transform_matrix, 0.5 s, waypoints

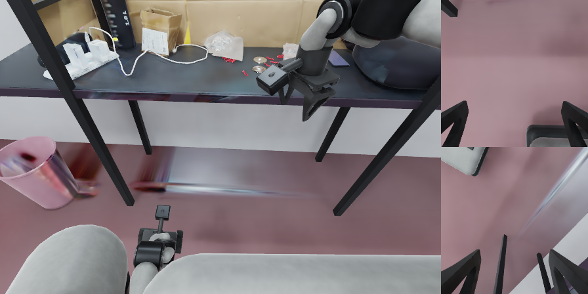R 458 -106 110, 0 1 -100, 86 51 0, 65. L 359 246 -364, 51 9 -85, -1 -99 -11, 89. Base. Camera 64 62 392, 69 -1 -72, 0 -100 2
right matrix: -0.506 0.862 -0.001 0.458 0.862 0.506 0.006 -0.106 0.005 0.002 -1.000 0.110; gripper: 0.065
left matrix: 0.859 -0.014 0.512 0.359 -0.070 -0.993 0.090 0.246 0.507 -0.113 -0.854 -0.364; gripper: 0.089
base: 0.000 0.000 0.000

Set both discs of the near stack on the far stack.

right matrix: -0.505 0.863 -0.004 0.458 0.863 0.505 0.005 -0.105 0.007 -0.001 -1.000 0.110; gripper: 0.066
left matrix: 0.860 -0.013 0.511 0.360 -0.063 -0.995 0.081 0.245 0.507 -0.102 -0.856 -0.364
base: 0.025 0.001 0.000
